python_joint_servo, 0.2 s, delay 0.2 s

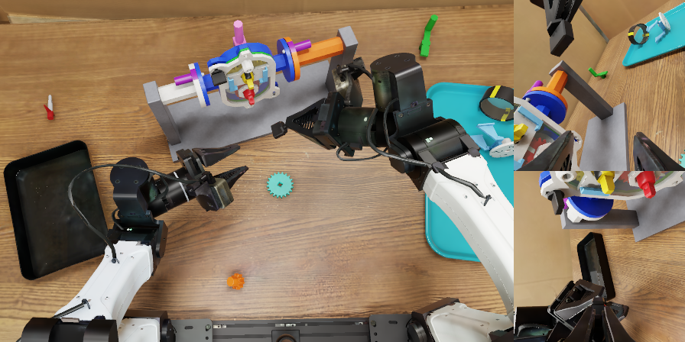R joints 19 82 69 -29 -43 53, 329 -8 276, 29 82 -49, -5 -50 -87, 7. L joints -3 74 21 40 58 51, 295 88 208, 47 -88 -10, -70 -30 -65, 39. Camera 30 42 908, 33 2 -94, -2 -100 -2
right.servo_j([0.339, 1.439, 1.206, -0.500, -0.750, 0.920])
right.gripper.move(0.007)
left.servo_j([-0.050, 1.289, 0.370, 0.697, 1.014, 0.885])
left.gripper.move(0.039)

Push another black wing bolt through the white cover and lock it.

right.servo_j([0.227, 1.459, 1.405, -0.749, -1.064, 1.190])
right.gripper.move(0.000)
left.servo_j([-0.101, 1.208, 0.474, 1.021, 1.084, 0.813])
